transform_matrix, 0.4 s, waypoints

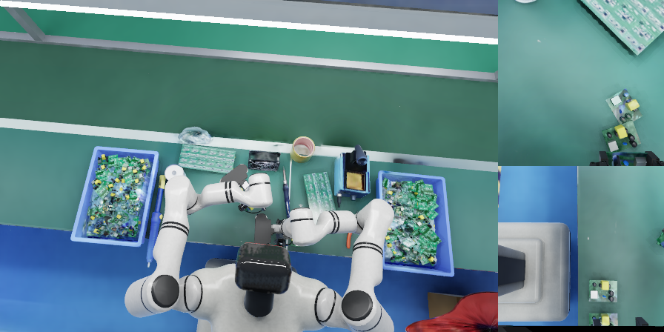R 189 -64 91, 1 9 -100, 100 3 1, 45. L 295 47 59, 7 9 -99, 71 -71 -2, 47. Camera 79 38 1166, 31 2 -95, 9 -100 1
right matrix: -0.036 0.999 0.006 0.189 0.995 0.035 0.091 -0.064 0.090 0.009 -0.996 0.091; gripper: 0.045
left matrix: 0.705 0.706 0.067 0.295 0.700 -0.708 0.093 0.047 0.113 -0.018 -0.993 0.059; gripper: 0.047

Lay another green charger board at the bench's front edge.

right matrix: 0.000 1.000 0.001 0.213 0.923 -0.001 0.385 -0.182 0.385 0.001 -0.923 0.110; gripper: 0.044
left matrix: 0.996 0.069 0.048 0.258 0.057 -0.973 0.223 0.073 0.062 -0.219 -0.974 0.075; gripper: 0.003
